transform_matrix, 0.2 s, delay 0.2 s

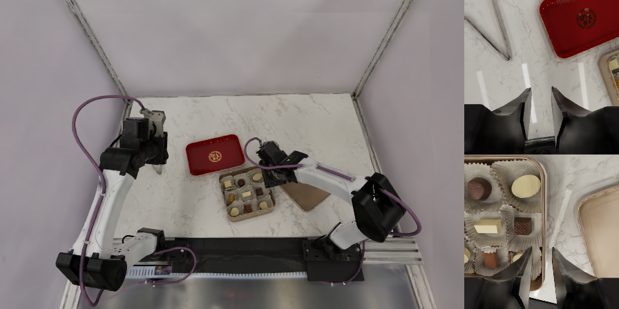R 235 -102 85, 39 15 -91, 26 -96 -5, 23. L 266 269 253, 66 -9 -74, -14 -99 0, 23. Camera -164 13 974, 51 3 -86, 0 -100 -3
right matrix: 0.886 0.257 0.386 0.235 0.214 -0.965 0.151 -0.102 0.412 -0.051 -0.910 0.085; gripper: 0.023
left matrix: 0.737 -0.138 0.662 0.266 -0.100 -0.990 -0.095 0.269 0.669 0.004 -0.744 0.253; gripper: 0.023

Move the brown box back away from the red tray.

right matrix: 0.909 0.251 0.333 0.238 0.233 -0.968 0.094 -0.098 0.346 -0.008 -0.938 0.062
